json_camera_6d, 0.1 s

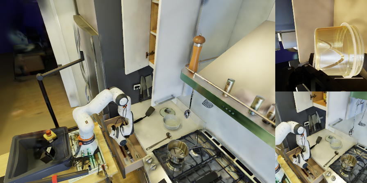R -275 427 1799, -42 -14 90, 15 96 23, 83. Camera 1290, 0 -81 -59
{"arm": {"position": [-0.275, 0.427, 1.799], "rotation": [0.894, -0.233, 0.384, 0.154, 0.962, 0.226], "gripper": 0.083}}

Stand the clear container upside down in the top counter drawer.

{"arm": {"position": [-0.265, 0.429, 1.805], "rotation": [0.909, -0.248, 0.335, 0.173, 0.956, 0.238], "gripper": 0.088}}
